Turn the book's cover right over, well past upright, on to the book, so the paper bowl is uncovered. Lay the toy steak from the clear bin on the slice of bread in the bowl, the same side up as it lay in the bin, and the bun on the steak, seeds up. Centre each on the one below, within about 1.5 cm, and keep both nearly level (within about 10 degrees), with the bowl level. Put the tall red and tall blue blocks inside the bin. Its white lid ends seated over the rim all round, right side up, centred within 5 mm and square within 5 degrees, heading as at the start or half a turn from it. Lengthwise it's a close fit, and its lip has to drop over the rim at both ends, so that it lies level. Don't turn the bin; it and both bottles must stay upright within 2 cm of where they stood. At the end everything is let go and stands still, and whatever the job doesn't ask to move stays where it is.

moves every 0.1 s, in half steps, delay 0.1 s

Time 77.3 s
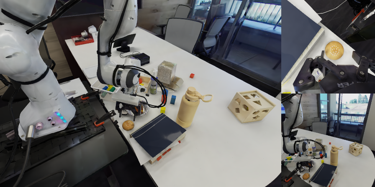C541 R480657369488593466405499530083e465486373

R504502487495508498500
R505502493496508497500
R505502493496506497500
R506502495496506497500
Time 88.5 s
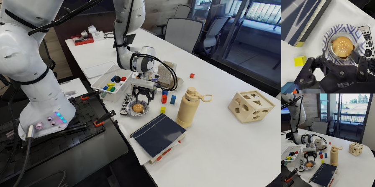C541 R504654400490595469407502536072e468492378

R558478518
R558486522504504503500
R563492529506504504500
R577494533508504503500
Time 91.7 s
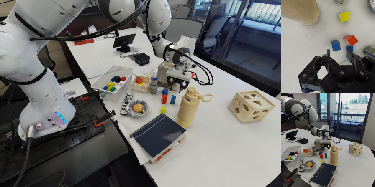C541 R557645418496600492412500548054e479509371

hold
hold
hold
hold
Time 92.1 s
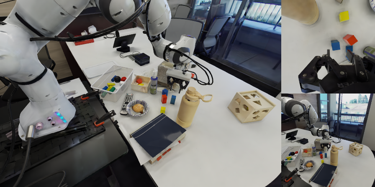C541 R557645419496600492412500547054e479509371

R502500495
R502498495
R501498497
hold
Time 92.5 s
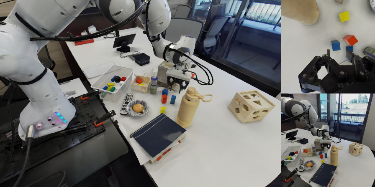C541 R557645418496600492412500547054e479509372

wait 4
R504506500500496500500
R508512503500490500500
R507530501500476500500
R504550500500466500500
R503562496500470500500
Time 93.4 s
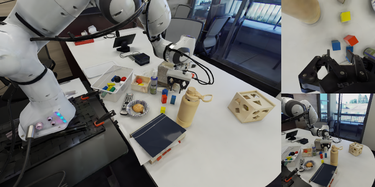C541 R557646418496600491410500543054e479510372

R505564497501478497500
R511558499503486496500
R514548502502490495500
R516538501502492495500
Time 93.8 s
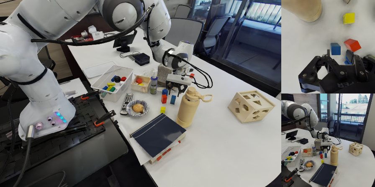C541 R556652418494599491406498535054e481514372

R514530502502492495500
R512528501502494495500
R508528498502494495500
R505528497501494493500
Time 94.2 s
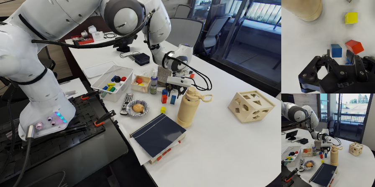C541 R555656417494599491406498533054e481517372

R505526497501494493500
R504522500502494495500
R505516502502496495500
R506512504502496495500
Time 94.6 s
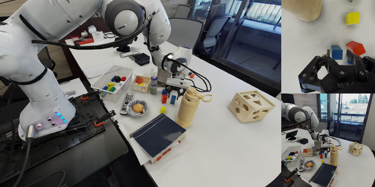C541 R555658417494599490406498533054e482518372

R508510503502496495500
R508510503502496495500
R505510502502496495500
R503508501503498496460
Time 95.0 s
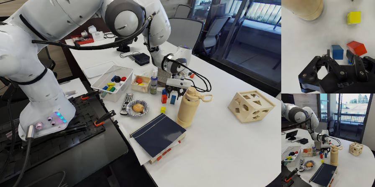C541 R556659417496599491405499532054e482519372

R500504500502500499460
R498500496500502500460
R498498496500502500460
R498496496500502500469
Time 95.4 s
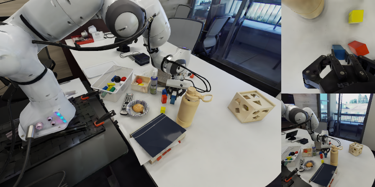C541 R556660417497600491405500530031e482519372

R498498496500502500470
R499498498500502500470
R497498499500500500470
R496498502
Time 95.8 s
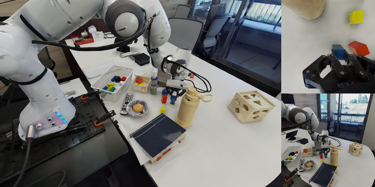C541 R556660417498600491405500531030e482519372

R496498502
R496498502
R496498502
R496498502
R496498502
R496498500
R497498499
hold
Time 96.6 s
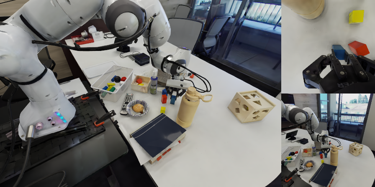C541 R556660417498600491405500531030e482519372

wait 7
R494474496
R486452494
R486406494
R488370495
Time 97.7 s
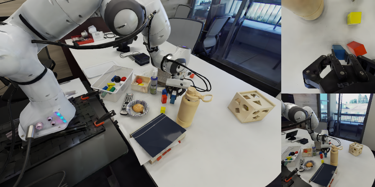C541 R555657417498600491405500531030e481516371

R488344495
R482334491
R462352495498502505490
R444376499499504507490
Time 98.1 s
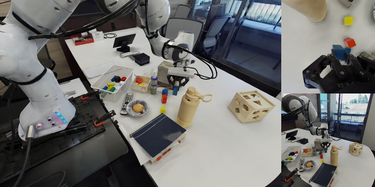C541 R557636417501600492405503530030e477502369

R417420504499504507490
R398454506499504507490
R396476507499504507490
R397488509500504504490
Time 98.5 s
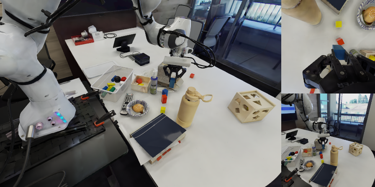C541 R547624418499600491405502531030e470489367

R400490510
R399492512
R423490512
R426488512
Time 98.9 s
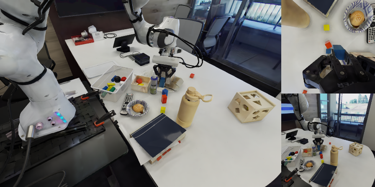C541 R534624419497600491405500531030e465483366

R424486513
R416488515
R431488514
R429486515
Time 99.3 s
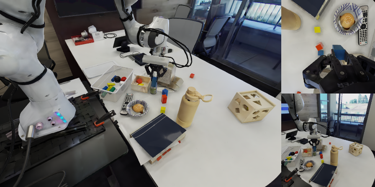C541 R520624420497600491405500531030e460478367

R427486514
R419488516
R436488516
R435486517
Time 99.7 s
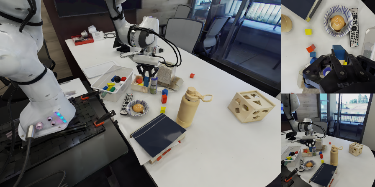C541 R507624421496599491405499531030e455474368

R433486518
R422486519
R439486517
R437484518
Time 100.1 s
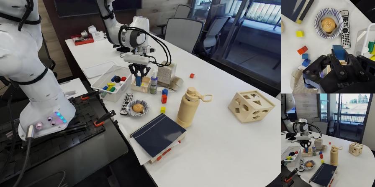C541 R495624423496599491405499532030e450471369

R434484520
R426486521
R441486521
R439486521
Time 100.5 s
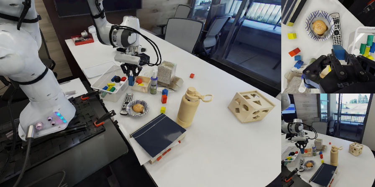C541 R483624424496599490405499532030e445468369

R436484523
R426486526
R443484524
R439484526503504496490
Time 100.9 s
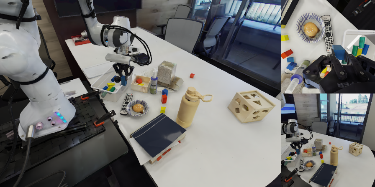C541 R473624424496599490405499531030e441466370

R437484527
R425486529
R442486527
R439492530
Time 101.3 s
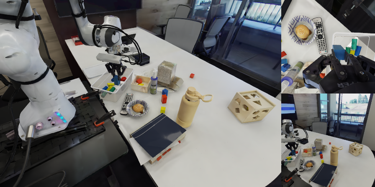C541 R459624425496599490405500532030e436464372

R439500535
R448502535
R456524538
R468544538
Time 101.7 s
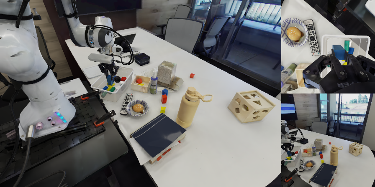C541 R449625427497599490405500533030e433464374

R485572537
R496596533
R507588532
R517596534
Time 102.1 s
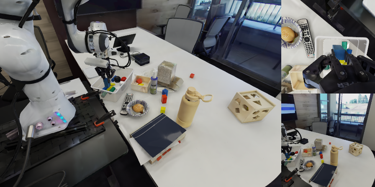C541 R443632427498600491405501532030e436468380

R522598536
R523588538
R522586536
R523578533
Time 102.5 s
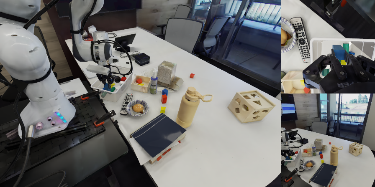C541 R443643427496600491406499533030e441476389

R525572532
R526564530
R528558529
R528544529
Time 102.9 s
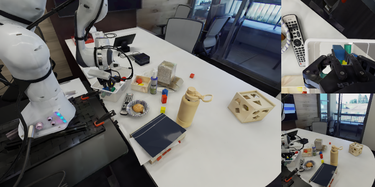C541 R442651428495599491406498534030e443482396

R528538524
R526534521
R525534519
R522536518
